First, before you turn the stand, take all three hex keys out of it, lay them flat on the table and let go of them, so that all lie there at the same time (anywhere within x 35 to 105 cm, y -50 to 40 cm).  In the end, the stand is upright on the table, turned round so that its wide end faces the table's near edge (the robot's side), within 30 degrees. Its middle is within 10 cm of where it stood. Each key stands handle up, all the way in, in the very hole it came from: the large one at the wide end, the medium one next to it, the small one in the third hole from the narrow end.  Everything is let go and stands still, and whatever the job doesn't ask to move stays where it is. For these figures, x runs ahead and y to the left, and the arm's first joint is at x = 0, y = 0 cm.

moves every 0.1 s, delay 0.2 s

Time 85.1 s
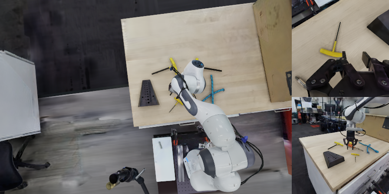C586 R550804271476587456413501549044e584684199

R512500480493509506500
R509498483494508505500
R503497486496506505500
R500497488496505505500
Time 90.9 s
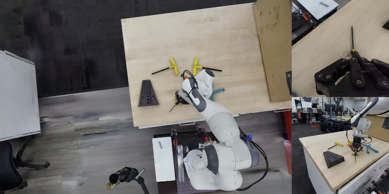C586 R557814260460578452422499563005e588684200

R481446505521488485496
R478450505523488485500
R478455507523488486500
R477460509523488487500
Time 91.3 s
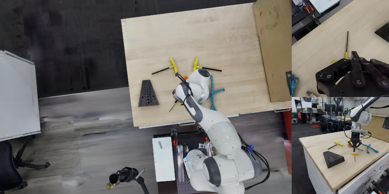C586 R552803263475588461415499553000e587678190

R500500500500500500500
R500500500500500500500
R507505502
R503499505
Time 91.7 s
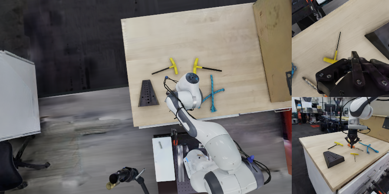C586 R545795264485595472411500546000e586674181

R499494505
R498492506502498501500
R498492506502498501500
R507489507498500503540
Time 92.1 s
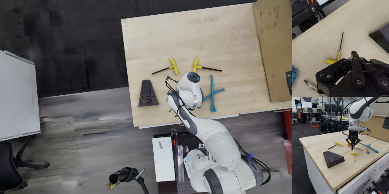C586 R547798263485594470412501547000e586675182

R516486507494503505540
R526494506489505509540
R530502507486507511531
R523507506488505509522
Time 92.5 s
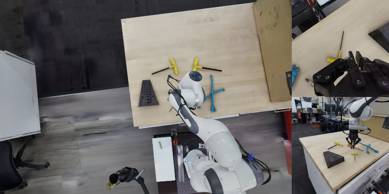C586 R549796264483593469412500548018e587675183

R515514506488505508512
R505515505489504507500
R501515504490503507500
R501513504491503507500
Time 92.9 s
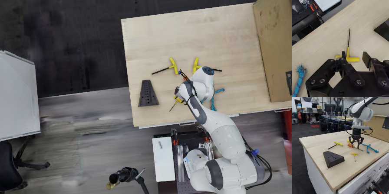C586 R557798265473588460416499554045e589678189

R502508504493502506500
R501506504494502505500
R500504504495502505500
R499504503495502505500
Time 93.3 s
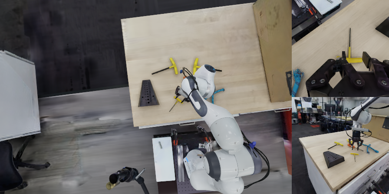C586 R558804265468583455418499557045e589681196

R499504502494502505500
R499504502494501504500
R499502503496501504500
R499500503497500503500
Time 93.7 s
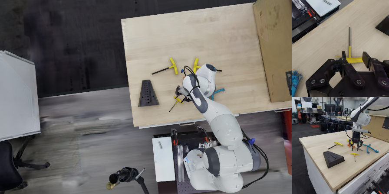C586 R558806265464580452419499558045e589683199

R499497503498500503500
R499495502
R499495502
R499495501
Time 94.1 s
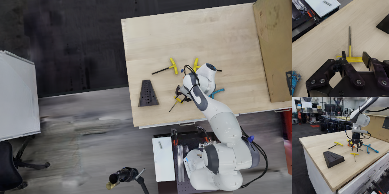C586 R559807266463579451419499559045e589684201

R499496501
R500498501
hold
hold
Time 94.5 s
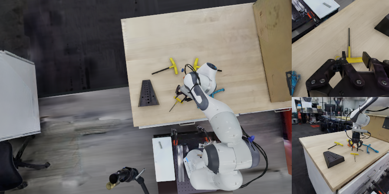C586 R558806266462578450419498559045e589684201

hold
hold
R498507495500501499500
R497513492
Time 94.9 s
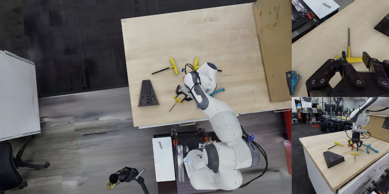C586 R558806266461577450419498559045e589685202

R496516490
R495518489500501498500
R495518490
R495517491
R495515492
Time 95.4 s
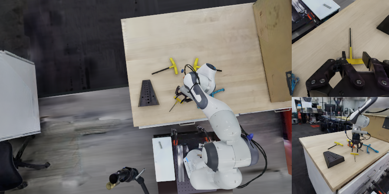C586 R558809264461576448419499559045e589686203

R495512493502501499500
R496511494
R496512494502501498500
R496513494
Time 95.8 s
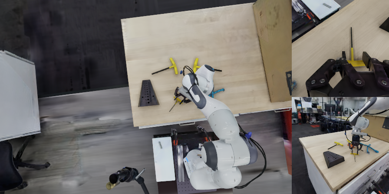C586 R557812263461576448420500560045e588686204

R496511494
R496509495
R497506496
R497505497
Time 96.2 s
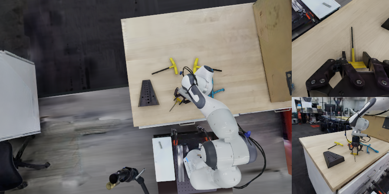C586 R557814262461576448420500560045e588687204

R498504497
R498504497
R498503496
R498501496
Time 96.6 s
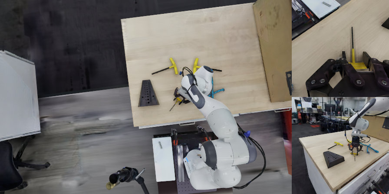C586 R557815262462576448420500560045e588687204

R499501496
R499501496
R500501497
hold
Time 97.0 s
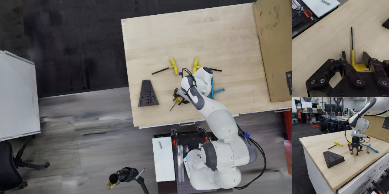C586 R556816262462578450420500560045e588686203

hold
hold
hold
hold
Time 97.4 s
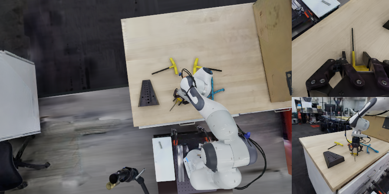C586 R556816261462578450420500560045e588686203

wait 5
R501501501499500500460
R501501501499500500460
R501501500499500500460
R502499501499500500470
R503500501499499500480
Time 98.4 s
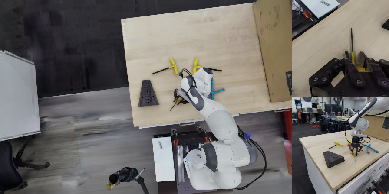C586 R556815261461577450420500561026e588686203

R503500501499499499490
R503500501
R503500501
R503500501
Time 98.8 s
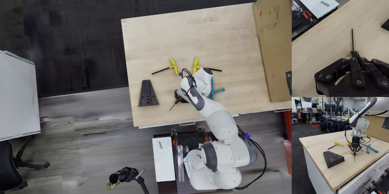C586 R555815261461577450421500561005e588686203

R503500501
R503500501
R503500501
R503500501
R503500501
R503500501
R502500501
R501500501
R501500501
hold
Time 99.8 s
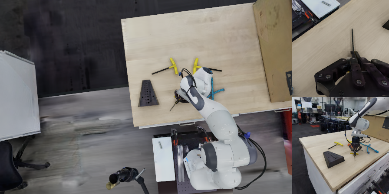C586 R556815261462577449420501560005e588686203

hold
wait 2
R500489501502499499496
R500478502504498498496
R496465503510495494496
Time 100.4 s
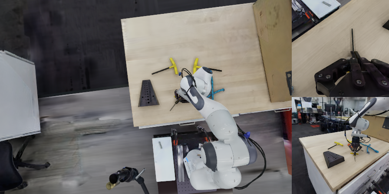C586 R556815261463577449420501560005e588686203

R490454503515492491496
R481448504520490490496
R474448502522489489496
R471453500523489490496
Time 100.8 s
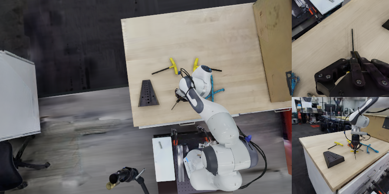C586 R557809264471583452417503555005e587683198

R470458499524488490496
R469463500524488491496
R469466501524488492496
R468469502524488493496
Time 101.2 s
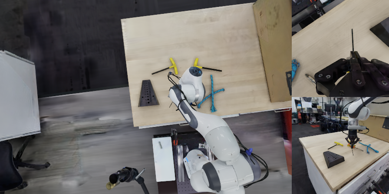C586 R549796268488594469411503545005e585677186

R467470504524488494496
R466472504524488495496
R465474505524488495496
R464476506524488496496
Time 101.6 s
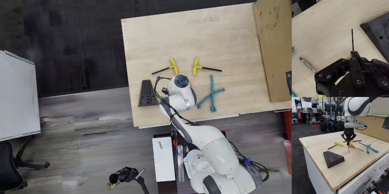C586 R539788273500600491406502534005e585674178

R463478506524488496496
R462480507523487497496
R462482507523487498496
R461485508523487499496
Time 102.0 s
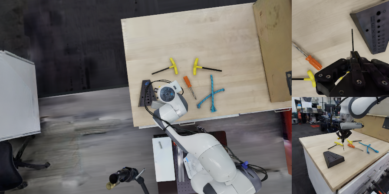C586 R528782278506599516403502523005e584673174

R461488509524487499496
R460493510523487500496
R459499510523487500496
R460508512522487501496
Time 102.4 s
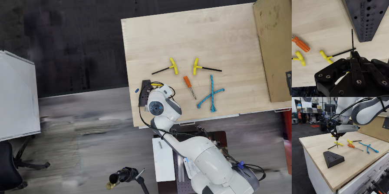C586 R517777284507591541401502511005e582673173

R463513511520487502496
R471512507514490503496
R478513506512491503496
R482511507511492503496
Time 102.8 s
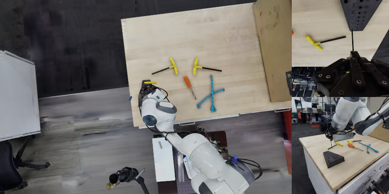C586 R507780289502579562400502500005e579674177

R483510506510492503496
R485508503508494503496
R486507500505495503496
R487506498503496502496
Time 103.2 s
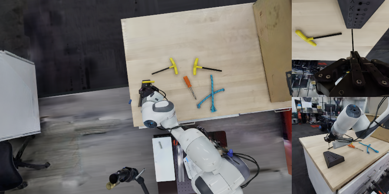C586 R504785292497570571400502494005e576677181

R489505496502496502496
R490502496501496502496
R491503495501497502496
R492503495500497502496
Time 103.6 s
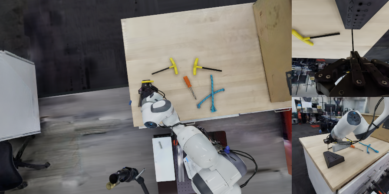C586 R503788293495567574400502492005e574678184

R492504494499497502496
R492502494499497502496
R492499494499497502496
R492497494499497501496
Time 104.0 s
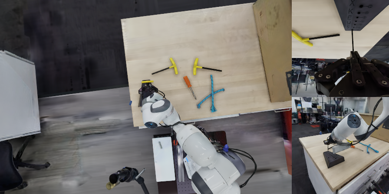C586 R503790293495566575400502491005e574679185

R492496493499497501496
R492496493499497501496
R492497493499497501496
R494497494
